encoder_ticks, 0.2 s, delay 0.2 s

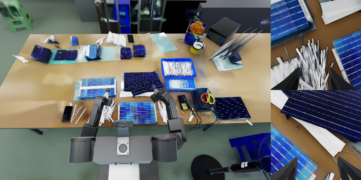R joints -23 26 9 -88 -39 32 70, 498 -223 103, 49 41 -77, 66 -75 2, 64. L joints 18 -12 -13 104 23 -1 -89, 446 154 100, 42 -24 -88, -36 -93 8, 46. Camera -132 -44 1197, 53 -2 -85, -2 -100 1
1789,2349,2148,1046,1608,2412,2841,64,2249,1908,1901,3230,2313,2032,1032,46

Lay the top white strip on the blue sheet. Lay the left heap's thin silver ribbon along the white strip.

1653,2378,2270,1203,1553,2538,2905,57,2440,1724,1482,3203,2482,2458,1030,35
